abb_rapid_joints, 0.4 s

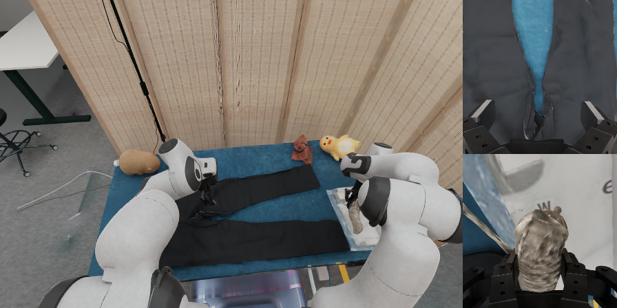R joints -20 26 -7 -116 -1 122 -59, 454 -487 80, -33 9 -94, -21 -98 -2, 38. L joints -6 -16 2 -144 -25 128 53, 438 161 260, 2 -34 -94, -100 -7 0, 85. Camera -40 70 1098, 63 1 -78, -1 -100 -3
T_ROB_R: MoveAbsJ [-19.6,25.7,-6.9,-115.8,-0.7,121.7,-59.0], vmax, fine, tool0;
T_ROB_R: g_MoveTo 37.8;
T_ROB_L: MoveAbsJ [-6.1,-15.9,2.4,-144.0,-24.5,128.2,52.8], vmax, fine, tool0;
T_ROB_L: g_MoveTo 84.9;

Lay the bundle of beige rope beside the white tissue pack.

T_ROB_R: MoveAbsJ [-19.8,30.6,-7.4,-112.7,-2.5,123.8,-59.9], vmax, fine, tool0;
T_ROB_R: g_MoveTo 0.0;
T_ROB_L: g_MoveTo 85.0;
